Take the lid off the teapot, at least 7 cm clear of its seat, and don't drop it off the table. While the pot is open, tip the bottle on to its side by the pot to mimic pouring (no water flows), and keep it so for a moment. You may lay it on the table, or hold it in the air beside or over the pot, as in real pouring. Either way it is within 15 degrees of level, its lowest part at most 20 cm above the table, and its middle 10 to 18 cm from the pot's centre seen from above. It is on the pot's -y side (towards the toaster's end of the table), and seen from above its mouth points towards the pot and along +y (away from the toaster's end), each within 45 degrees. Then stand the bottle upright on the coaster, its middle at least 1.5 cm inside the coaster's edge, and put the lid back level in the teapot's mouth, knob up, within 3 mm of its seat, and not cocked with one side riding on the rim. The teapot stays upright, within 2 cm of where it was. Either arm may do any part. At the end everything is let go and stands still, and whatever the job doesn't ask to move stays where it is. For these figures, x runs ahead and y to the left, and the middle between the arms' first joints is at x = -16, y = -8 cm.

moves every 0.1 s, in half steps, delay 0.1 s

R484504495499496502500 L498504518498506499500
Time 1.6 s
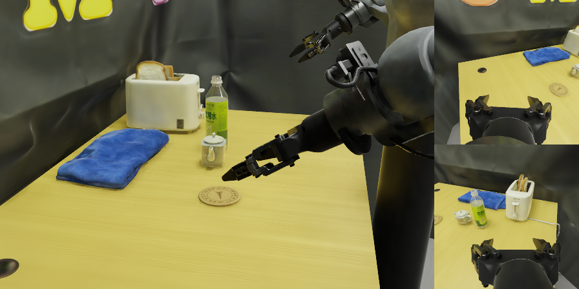C521 R559576628420559486483500599090e671558569 L507574411432556547558501582090e634554409

R468510491498490506500 L494508534498510499500
R437518483497482512500e496492547 L489514569497520498486e496476462
R415522476495476516500e490488567 L485518593495526497486e486472448
R402536461493466515500 L490526619492536495478
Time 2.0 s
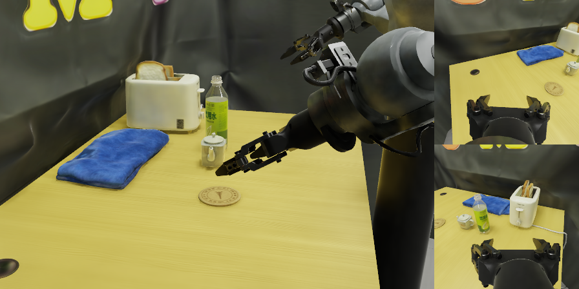C521 R547579625418552476472500596090e667559576 L505577422439558554567502574078e631552403

R386538455493464519500 L487528632492540495485
R386538436489464521500e436508578 L481526637493542496479
R394538420489462521500e438500574 L481528637493540496485e404490446
R416546405490464515500 L482530636492540495481e391490451
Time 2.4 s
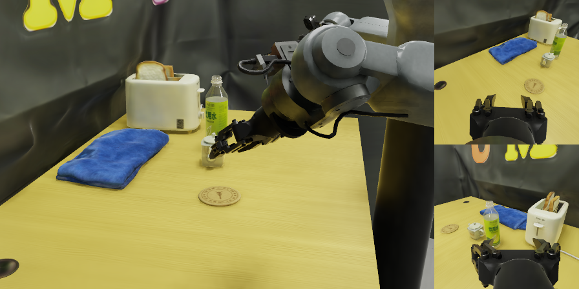C521 R526587612421537452448500585090e656560588 L501582449458564565585503552053e617551394

R424540396487466516500 L488530637492540495488
R436530404489472514500e439508532 L484528635491538496486
R445526419488476511500e447500535 L486528636492538497491
R465522447494482506500 L486526636492538497490
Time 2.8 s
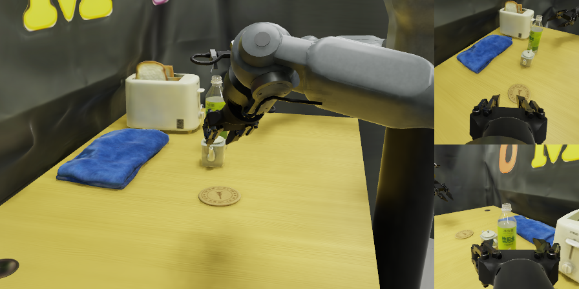C521 R513594593429525434432500573090e645562595 L498588478479569570596503526035e592551391

R471512467495488504500 L486528636491538496494
R484502485498494503500e487486527 L486526636491536499494
R492500495e504478534 L489526636491536499500
R504506500 L492526635491536499500
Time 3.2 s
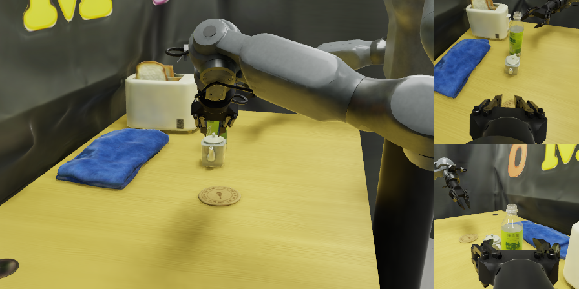C521 R509595589432521430428500569090e640561599 L497594505499574568600502500028e566554403

R504506500 L489524636493534500500e383494593
L490526634493534500500e387484601
Re507480526 L490528629490534501500
Re509476530 L492530612490532501500
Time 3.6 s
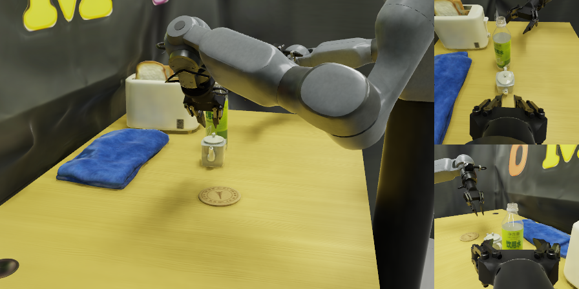C521 R509595589432521430428500570090e641559601 L495598533515577562597502474027e545553423

R506506502 L494530594491530499500
L495530552493522500500e446464558
L499524523494516501500e460466524
Re504484519 L496518500494508501500
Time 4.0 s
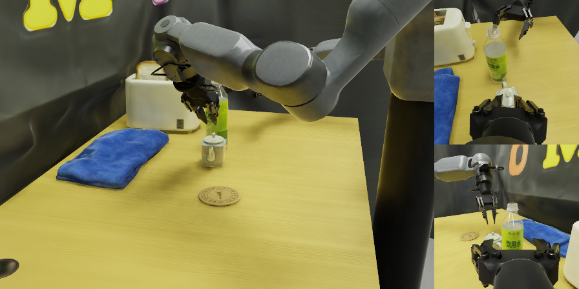C521 R510596589433522429428500569090e642557604 L495603546525580555591501458027e534549438

Re504484519 L499506502
hold
hold
hold
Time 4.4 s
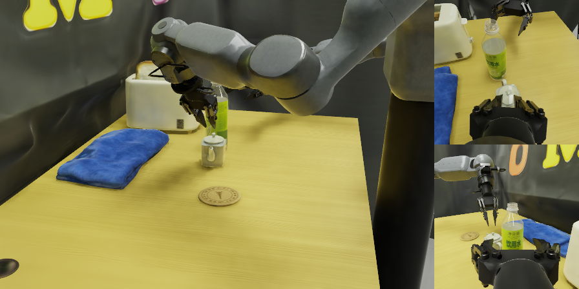C521 R510596589433522430428500569090e642556606 L495604546525580554590501457027e532547439

R489502491 L505510508
R481504481 L507520512
R462506463 L511530516
R448508448 L512538515e495496504
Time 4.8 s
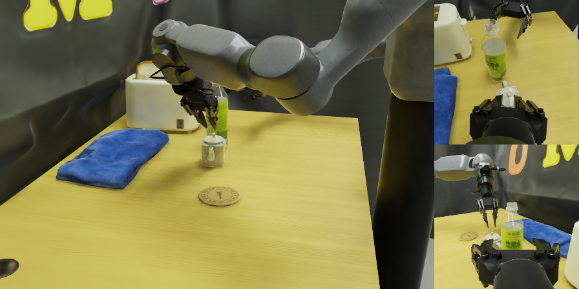C521 R506597586432523430428500569090e640557605 L496607549525580555590501457027e532547440

R445506441 L510530514e491490499
R449508443 L504522505
R460506458 L499510502
R473504468 L502504501
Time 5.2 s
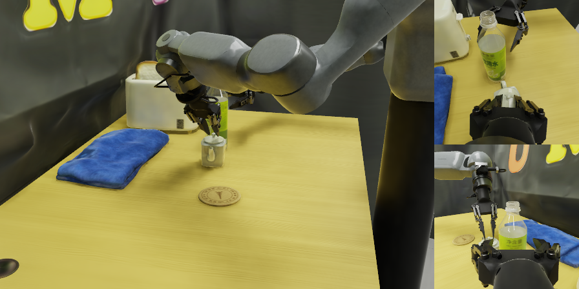C521 R497599576433522430428500569090e634561602 L498611551525580554590501457027e531547441

R484500485499500502460e486518477 L500502500500500500473
R493498493498500499460e491514480 L500502500500500500473e494492494
R494496498497502501468 L502502501500500500484e494492494
R497496498499500502487 L499502497499500502492
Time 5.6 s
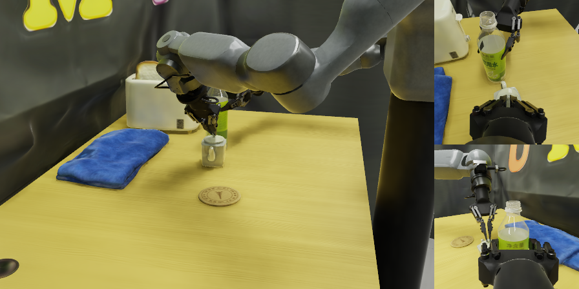C521 R495600574432522430428500569061e632563599 L498611551526580554590501456009e531546441

R499496497499500502488 L499502497500500500492
R498496499500500500488 L501502498500500500492
R498478499 L500486500
R498458499 L500470500
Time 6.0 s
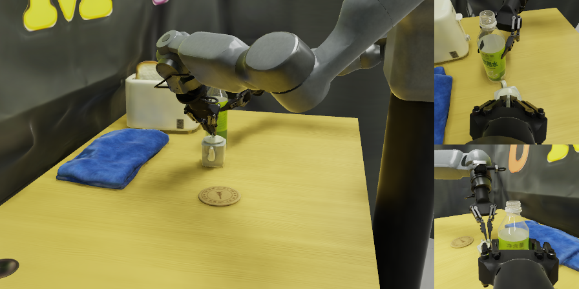C521 R495599574433522430428501569061e632563599 L498611551525580554590501457009e530545440

R499452502 L482446505500496500492
R501456503 L466430509502492501492
R501474503 L434426514503486502492e466456509
R501490503e499504494 L413434518502482501492e460450522
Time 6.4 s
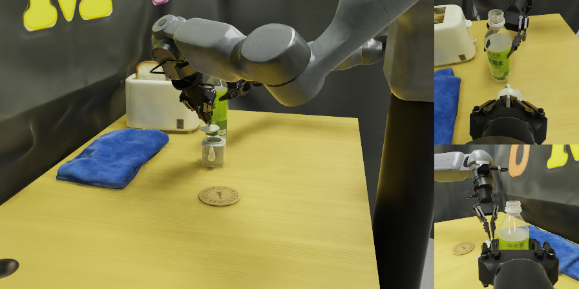C521 R495591574433522429428500569061e633562600 L492599552523580556592501462009e527541441

Re498506492 L407450511499482502492
L423458512500484500492
L447470509500488500492
L464478508500492500492
